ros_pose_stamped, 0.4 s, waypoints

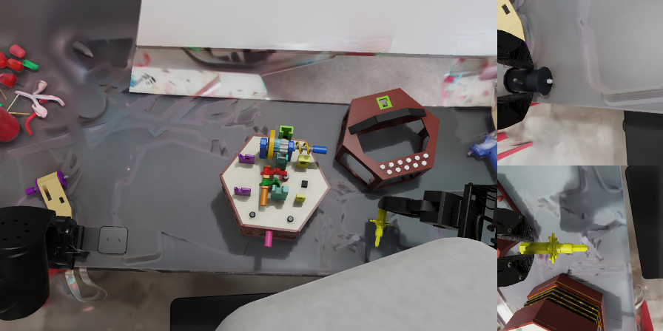R 322 -228 91, 28 44 -85, 15 86 49, 15. L 277 420 22, 3 18 -98, -100 7 -2, 31. Camera 151 56 914, 31 -2 -95, -5 -100 0
right_pose: {position: {x: 0.3225, y: -0.2277, z: 0.0914}, orientation: {x: 0.107, y: 0.957, z: 0.243, w: 0.119}}
right_gripper: {position: 0.0154}
left_pose: {position: {x: 0.2774, y: 0.4198, z: 0.0224}, orientation: {x: -0.679, y: 0.729, z: 0.054, w: 0.071}}
left_gripper: {position: 0.0306}

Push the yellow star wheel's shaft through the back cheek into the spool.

right_pose: {position: {x: 0.3173, y: -0.2290, z: 0.1567}, orientation: {x: 0.082, y: 0.939, z: 0.329, w: 0.060}}
right_gripper: {position: 0.0000}
left_pose: {position: {x: 0.2755, y: 0.4188, z: 0.0215}, orientation: {x: -0.678, y: 0.729, z: 0.055, w: 0.069}}
left_gripper: {position: 0.0000}
